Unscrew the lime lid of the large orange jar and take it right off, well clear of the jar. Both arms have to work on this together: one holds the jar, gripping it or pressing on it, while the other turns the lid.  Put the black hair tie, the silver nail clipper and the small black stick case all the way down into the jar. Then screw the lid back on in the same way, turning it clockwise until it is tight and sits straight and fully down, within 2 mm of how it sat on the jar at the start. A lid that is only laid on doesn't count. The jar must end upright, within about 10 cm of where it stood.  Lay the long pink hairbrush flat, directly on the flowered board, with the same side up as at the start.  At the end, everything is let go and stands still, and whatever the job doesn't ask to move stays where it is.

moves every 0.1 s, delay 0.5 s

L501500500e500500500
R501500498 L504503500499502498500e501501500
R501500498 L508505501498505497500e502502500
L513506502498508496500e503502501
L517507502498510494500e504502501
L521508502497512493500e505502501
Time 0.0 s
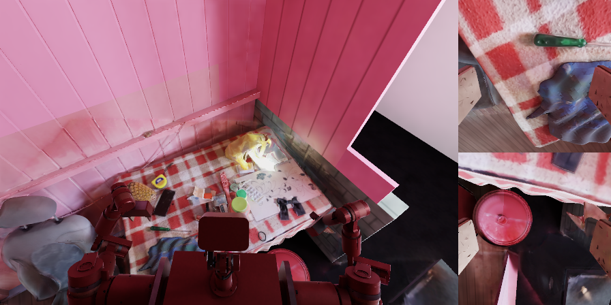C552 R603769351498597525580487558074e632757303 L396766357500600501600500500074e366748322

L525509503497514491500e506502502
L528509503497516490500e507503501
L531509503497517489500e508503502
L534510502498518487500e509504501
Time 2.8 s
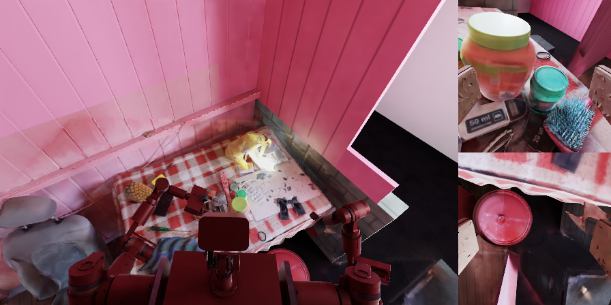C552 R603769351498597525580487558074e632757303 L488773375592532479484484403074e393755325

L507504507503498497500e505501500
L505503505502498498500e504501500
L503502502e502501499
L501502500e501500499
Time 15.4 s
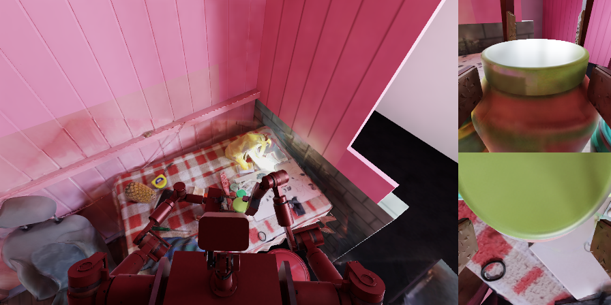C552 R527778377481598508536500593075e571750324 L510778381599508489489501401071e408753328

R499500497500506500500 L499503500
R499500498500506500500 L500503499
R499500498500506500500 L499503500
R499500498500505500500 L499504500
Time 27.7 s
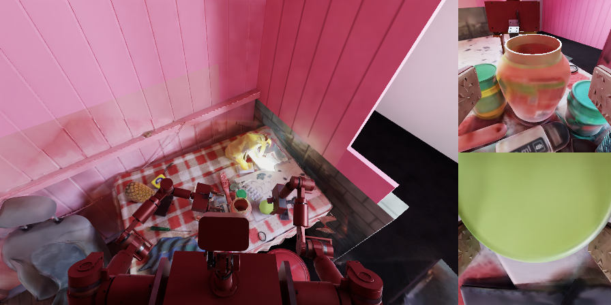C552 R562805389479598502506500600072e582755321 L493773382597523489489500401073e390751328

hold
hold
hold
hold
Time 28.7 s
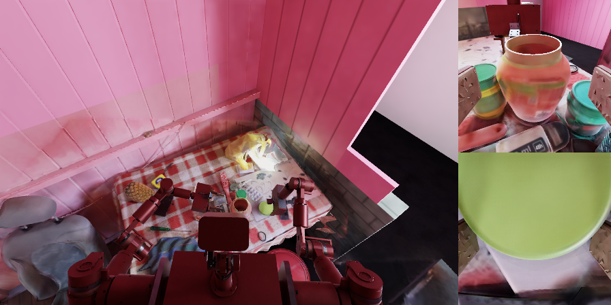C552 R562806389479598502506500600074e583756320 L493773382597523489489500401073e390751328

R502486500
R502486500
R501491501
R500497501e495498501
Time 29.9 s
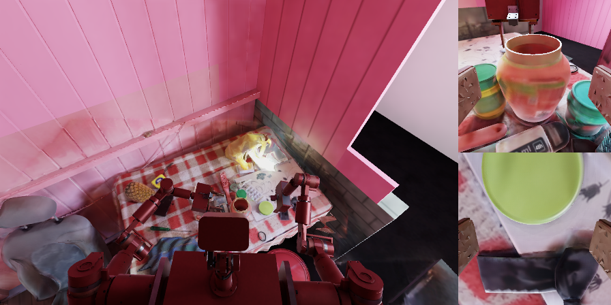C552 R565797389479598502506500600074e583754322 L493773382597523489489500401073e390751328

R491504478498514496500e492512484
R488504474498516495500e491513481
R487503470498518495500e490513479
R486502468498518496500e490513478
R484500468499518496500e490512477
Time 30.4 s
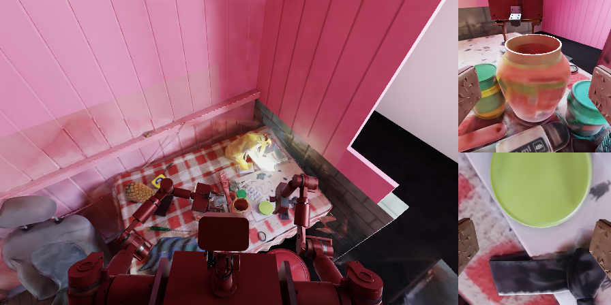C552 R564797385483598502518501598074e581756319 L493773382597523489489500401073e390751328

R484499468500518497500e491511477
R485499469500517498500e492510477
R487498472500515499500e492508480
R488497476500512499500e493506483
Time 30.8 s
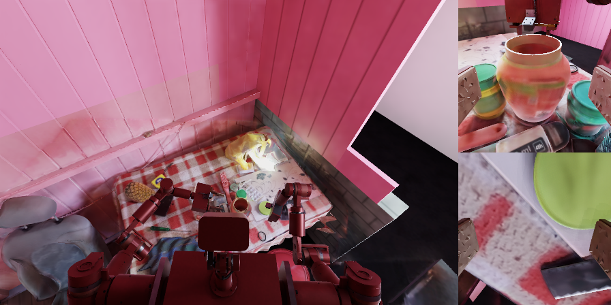C552 R558798373490599503544502590074e577761311 L493773382597523489489500401073e390751328

R491498482500509499500e495505487
R495499489500505500500e498503492
R498500496e499502496
hold
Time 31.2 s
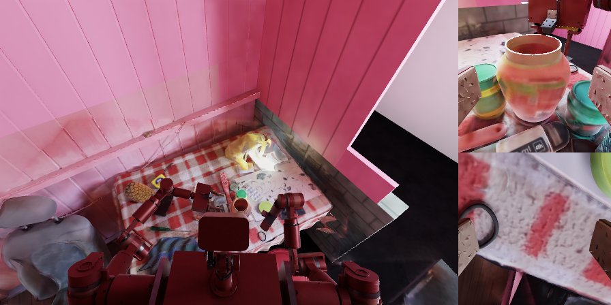C552 R552797361494600505566500575074e574765303 L493773382597523489489500401073e390751328

hold
hold
hold
R500505498500500500460
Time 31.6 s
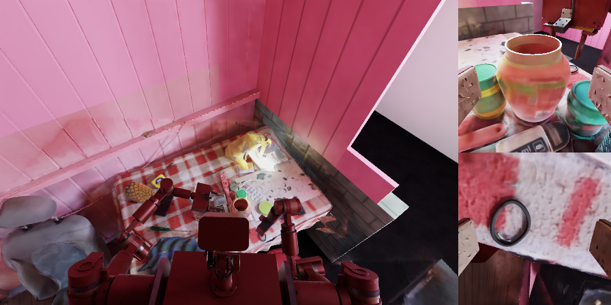C552 R549797356495600505572500569074e572767298 L493773382597523489489500401073e390751328

R500509497500500500460
R500510497500500500470
R500507498500500500481
R500507499500500500493
R500507499e509503499
R500507499e510503500
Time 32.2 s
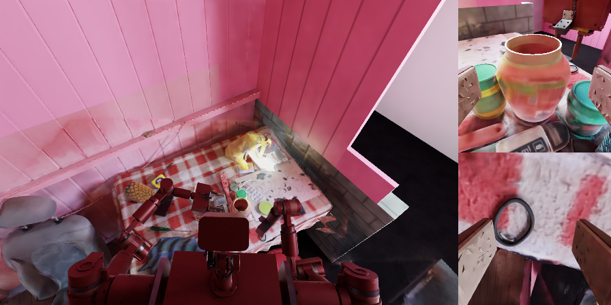C552 R549798355495600505572500569038e572767297 L493773382597523489489500401073e390751328

R500507500
R500505500
R500505499
R500505499
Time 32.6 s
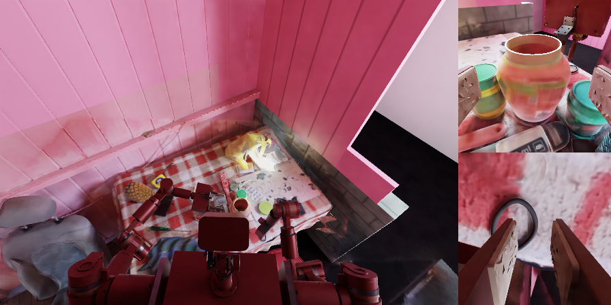C552 R548802354495600505572501569020e573768295 L493773382597523489489500401073e390751328

R500505500
R500504500
R500504500e507501501
R500503500e507501501
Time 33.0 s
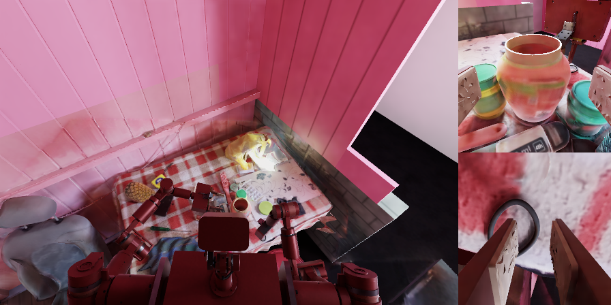C552 R548804354495600505572500569020e575769295 L493773382597523489489500401073e390751328

R501503500
R500503500
hold
R500501500
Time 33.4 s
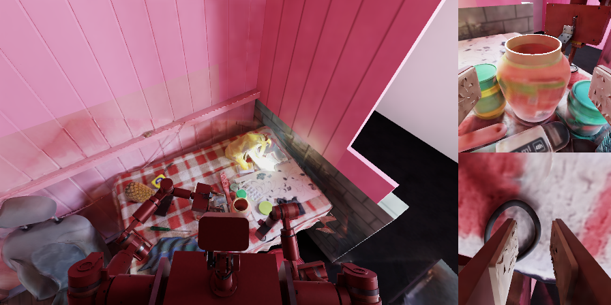C552 R548806353495600504572501569020e575769294 L493773382597523489489500401073e390751328

R501502500
R500503500
R500503500
R500502500
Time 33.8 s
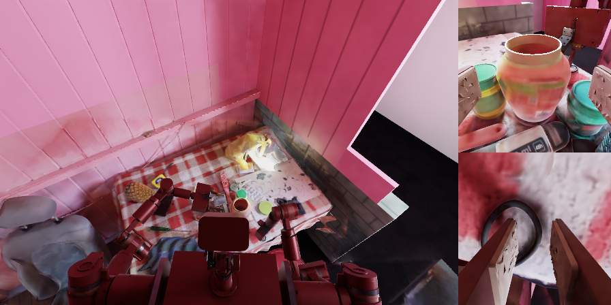C552 R548807354495600505572500569020e577770294 L493773382597523489489500401073e390751328

R500502500
R500503500
R500503501e506501501
R500502500e506501502
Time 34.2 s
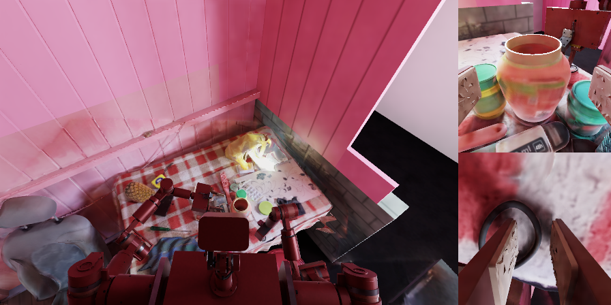C552 R548808354495600505572500569020e577770293 L493773382597523489489500401073e390751328

hold
hold
hold
hold
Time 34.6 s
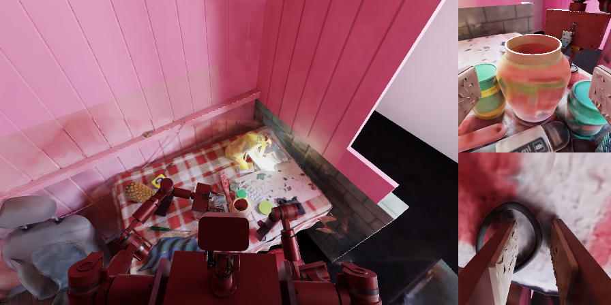C552 R548808354495600505573500569020e577770293 L493773382597523489489500401073e390751328

hold
R500501500500500500480
R500501500500500500480
R502501500500500499494
R501499500500500500494
R501500500500500500494
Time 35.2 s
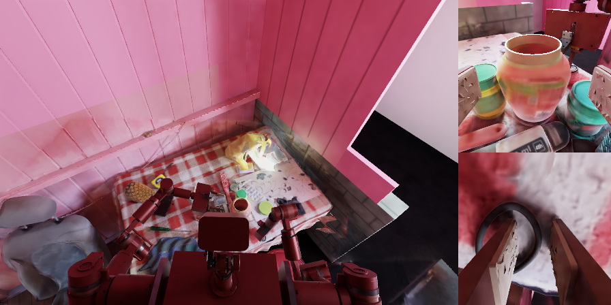C552 R548808354495600505573500569020e578770294 L493773382597523489489500401073e390751328

hold
hold
R500494500
R500488500
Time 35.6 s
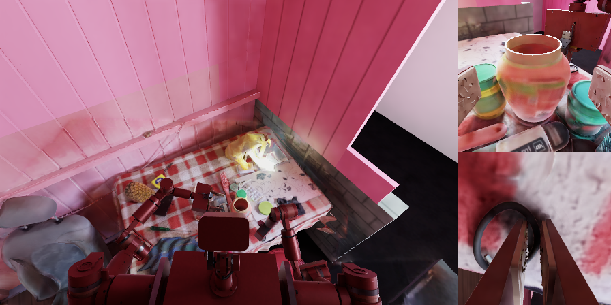C552 R548808354495600505572500569007e578770294 L493773382597523489489500401073e390751328

R500486500
R500486500
R500486500
R500488500
R500488501
R500486501
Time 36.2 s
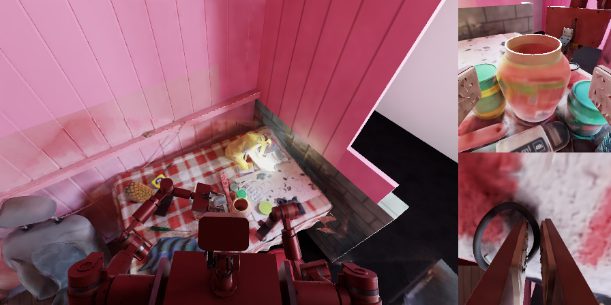C552 R549805354495600505572500569007e578770295 L493773382597523489489500401073e390751328

R500485501
R500486500
R500486500
R500488501
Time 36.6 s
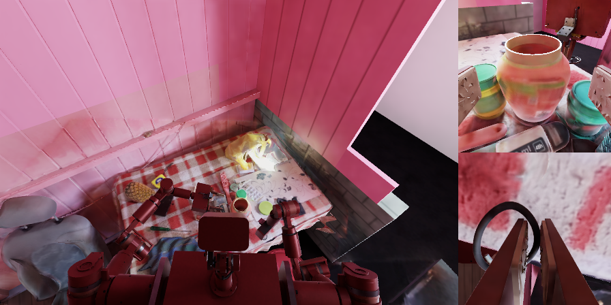C552 R549800354495600505572500569007e577768298 L493773382597523489489500401073e390751328

R500494501
hold
hold
hold
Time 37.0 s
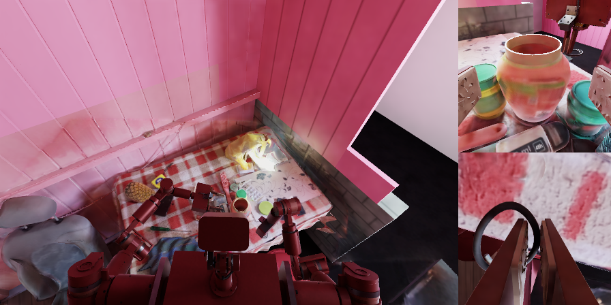C552 R549794354495600505572500569007e577767301 L493773382597523489489500401073e390751328

R494494508503502502494e499498503
R477477527511505507494e495493512
R459457544518509512494e491487521
R450443548521510516494e489483526
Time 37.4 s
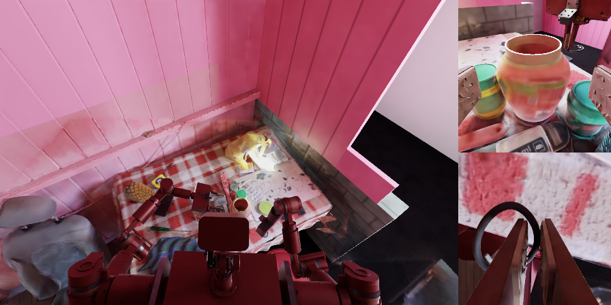C552 R549792354496600505572500569007e576766304 L493773382597523489489500401074e390751328

R453443540518508517494e491483523
R468459525511504512494e494488516
R487483510505501504494e497495507
R497497501
hold
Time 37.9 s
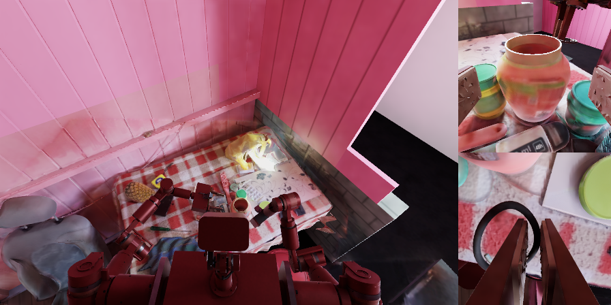C552 R535776370482594528581498559007e574762309 L493773382597523489489500401074e390751328

hold
hold
R497503504 L498501501498497503500
R493506508 L496501502496494505500
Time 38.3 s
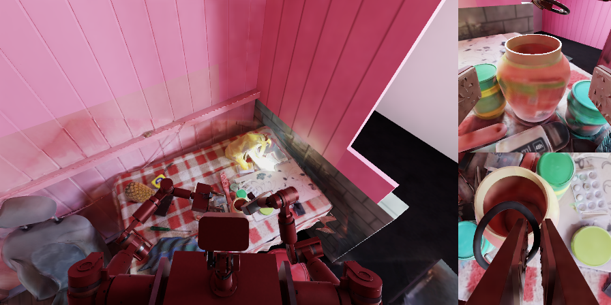C552 R526766377474588539583499555007e572758314 L493773382597523489489500401074e389751328

R492508509 L495502502496494505500
R492508508 L495502502496494505500
R495504505 L497501502497496503500
R495504505 L496502502497496503500
R493506508 L496502502496495504500
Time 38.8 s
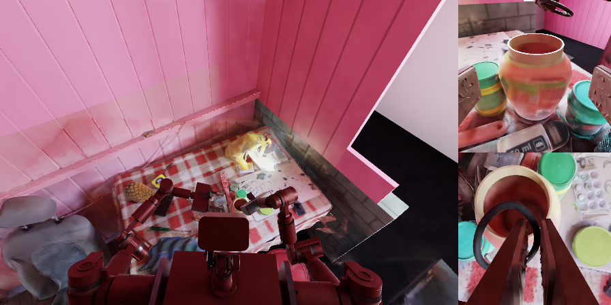C552 R525767378474588539583500555007e571758314 L493773383596526493493497400074e387751327

R492507509 L495502502496494505500
R492508508 L495501502496494505500
R495505505e503499504 L496501502498496503500
R497507501e506502501 L497501502498497502500
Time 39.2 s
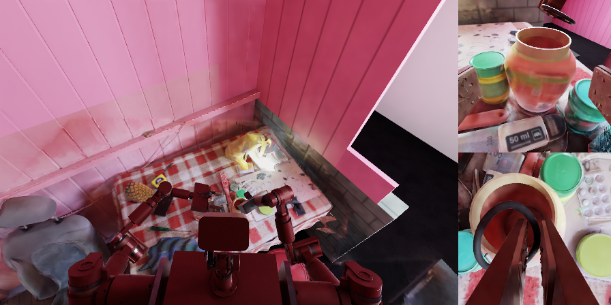C552 R523770380474589539583500555007e570758314 L491774384595532498501491400074e383751326

R499511500 L497502502496496503500
R499514499 L496502502496495504500
R499515498 L496501502497495504500
R499515498 L496501502497495504500
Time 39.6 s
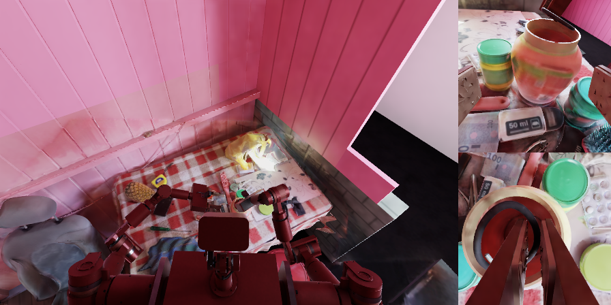C552 R519773383474589539583500556007e570758314 L489774385593537503509486401074e379751325

R499509499 L498501501498497503500
R497508500 L496501502497495504500
R495511501 L493502503494492506500
R496511501499500500494e503501501 L493502504494492506500
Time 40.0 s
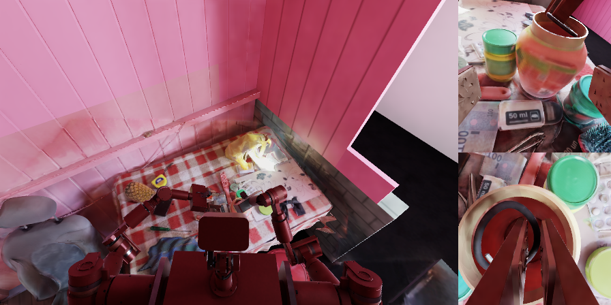C552 R518777383474588539583500556007e571759313 L488775386590543507517480403074e377750325

R496511501e503500503 L494502504494492507500
R495512501499500499494 L493502504494491507500
R495511501 L493501503495493506500
R497505501 L492502503493491508500
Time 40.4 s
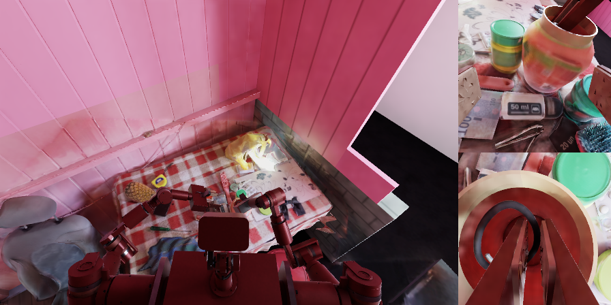C552 R517782384474588539583500556007e572761311 L486776386586549512527475407074e375748326

L491502505491488509500
R500500500500500500514 L491502505491488510500
R500500500500500500512 L491503505491488510500
L491502505491488510500
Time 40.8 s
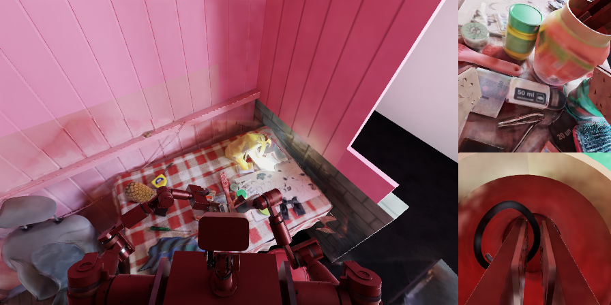C552 R516787384475589538583500555007e572761310 L484777388579558517541470414074e374745328

L491502505491488510500
Re505500504 L491503504491488510500
Re505499504 L492504504490488510500
R502494498 L494503503493491507500
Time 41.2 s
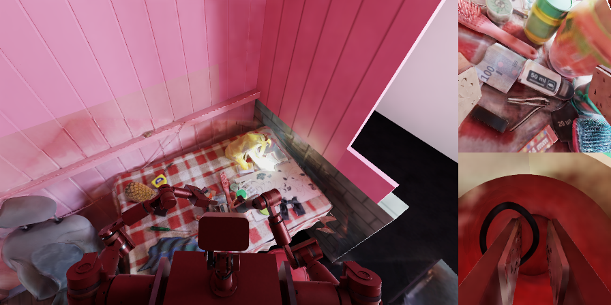C552 R516787384475589538583500555019e572761310 L479779390566572522561466429074e376742332

R503489495 L496502502495494505500
R503488495 L497503501495494505500
R503487496 L498502502495494505500
R502492497 L498501501497497503500
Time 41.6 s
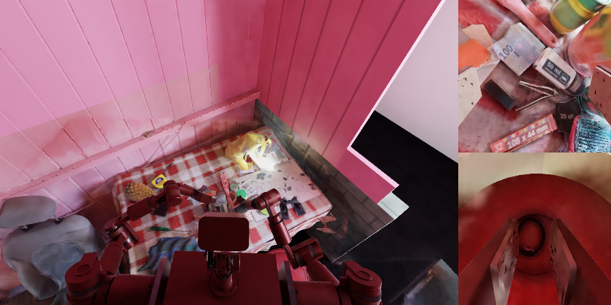C552 R515787383475589537583500556019e573761311 L475780392550584521578467447074e381738337

R502492497 L498502501497496503500
R503489496 L498504501496494504500
R503487495 L498504501496494505500
R503487495 L498504501495494505500
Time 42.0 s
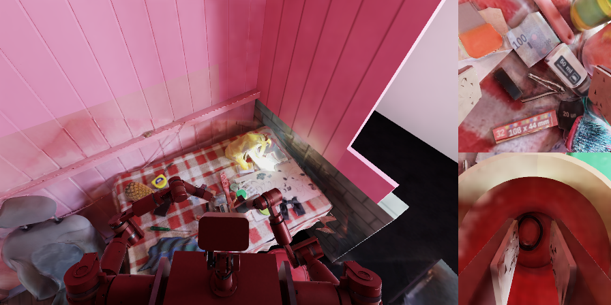C552 R517783382475589538583500556019e573761312 L473781393541589519585470457074e386735340

R502492497 L499502501497497503500
R502492499 L500501500498498502500
R503488499 L499503500497496502500
R503486500499500500500 L499503500497496503500
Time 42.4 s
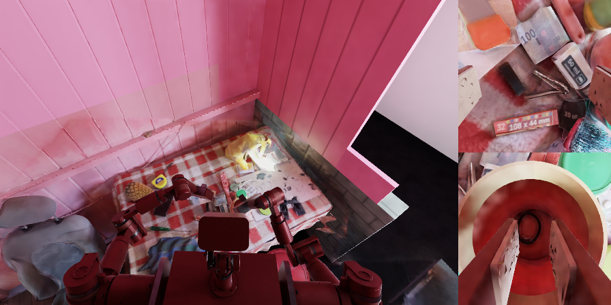C552 R518778381475589538583500555019e573760313 L472783393535592517590473465074e389733342

R503486500 L499503500497496503500
R504487500 L499503500497497503500
R504488500500500499500 L499503500497497503500
R503489500 L500502501498497502500
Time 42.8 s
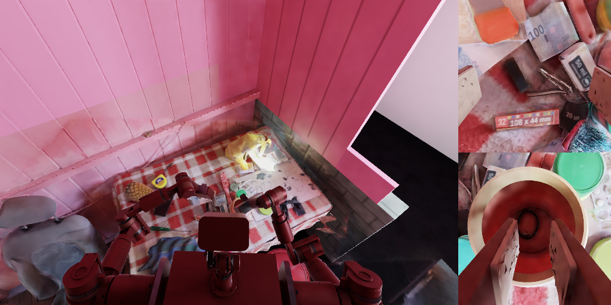C552 R519774380475589538583500555019e573758315 L471784394530594514593475472074e393732343

R501493500 L500501500
R500498499 L499505500497496503500
L499508500494493505500
L500507500494493505500
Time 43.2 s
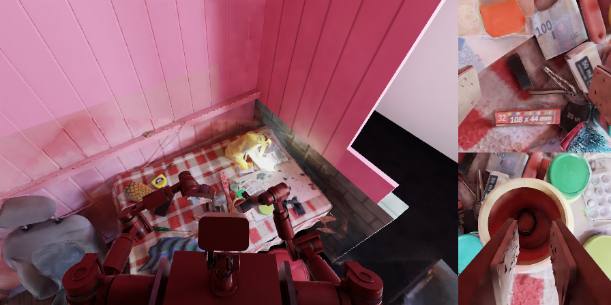C552 R521769380476590537583500555019e572756318 L471785394525596512595478478074e396731344

L500505500496495504500
L501505500497495504500
L501506499496495504500
Re495500498 L500505499496496503500
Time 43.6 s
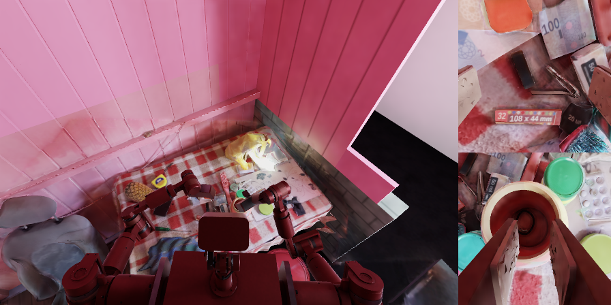C552 R521767380476590537583500555019e572755319 L470788394520598508597482485074e400729345

Re495500498 L500505500497496503500
L500504500497496503500
L501504499497497503500
L501503500498498502500
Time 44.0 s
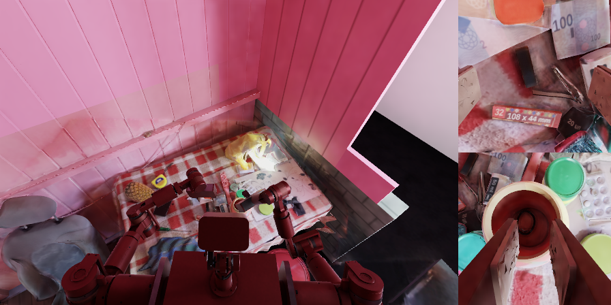C552 R521767380476590537583500555019e572755319 L470790394513599504599487494074e406727346

L500502500499498501500
L500502500498498502500
L500503499498498502500
L501502500499498501500
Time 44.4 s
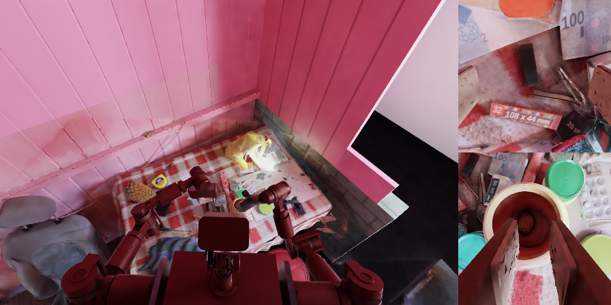C552 R521766380476590537583500555019e571755319 L470792394508600500600492500074e410726347

L500502500499498501500
L500502500498498502500e505492503
L500502500498498502500e505491503
L500501500499498501500
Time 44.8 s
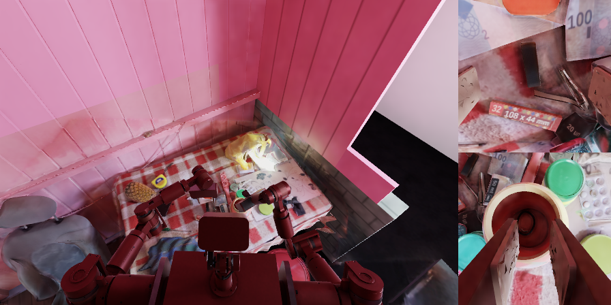C552 R521766380476590537583500555019e571755319 L470793394506600498600494503074e414724347

L500502500499498501500
L500503500498498502500
L501502500498498502500
L501502500
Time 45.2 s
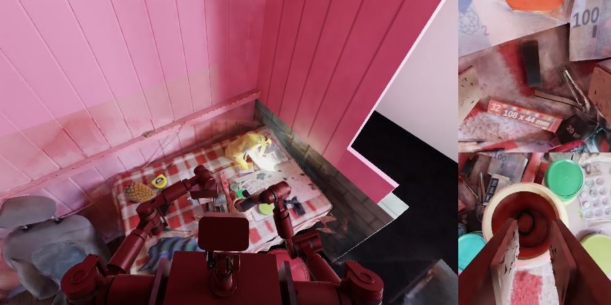C552 R521766380476590537583500555019e571755319 L470794393503600495600497506074e416723347

L500502500499498501500
hold
hold
hold
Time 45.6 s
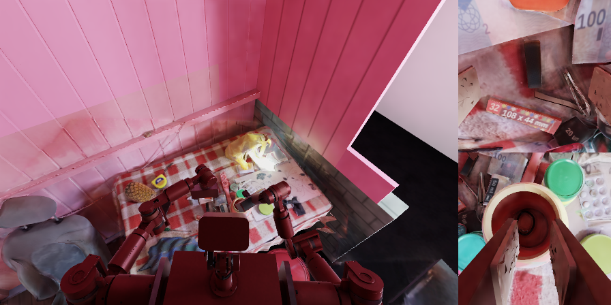C552 R521766380476590537583500555019e571755319 L470795393501600493600499509074e419721347

hold
R502501501499499499500e500499502
R505502503499498498500e502498503
R510504505499496497500e504499503
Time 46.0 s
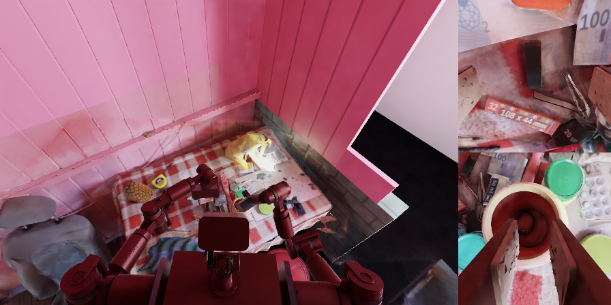C552 R521766380476590537583500555019e571755319 L470796393501600492599500511074e421721347

R515506507499493496500e506499504
R519507508498491495500e508498505
R523508509498489494500e509497506
R526509510497488494500e510497507
R528510510497487494500e511496508
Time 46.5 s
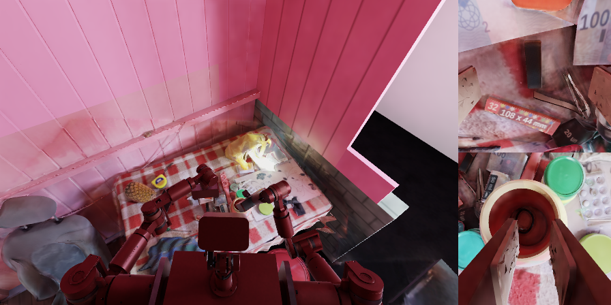C552 R523767380477591535581498559019e572755319 L470796393501600492599500511074e421721347

R529509509497485494500e513496508
R530509508496484495500e513495508
R530508508496484496500e513495508
R530507507496484497500e513495508
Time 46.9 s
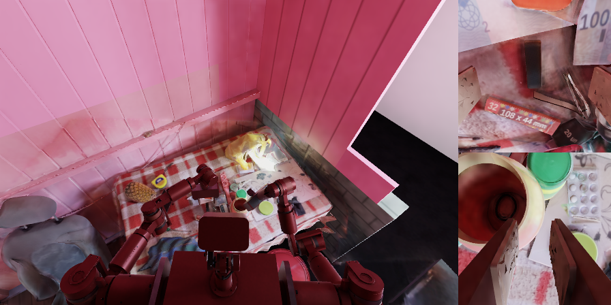C552 R532771384479594528570494572019e575754322 L470796393501600492599500511074e421721347

R529505506496484498500e514495507
R527505504497484499500e514495507
R525504503497485500500e513496505
R523503502497486501500e511496505
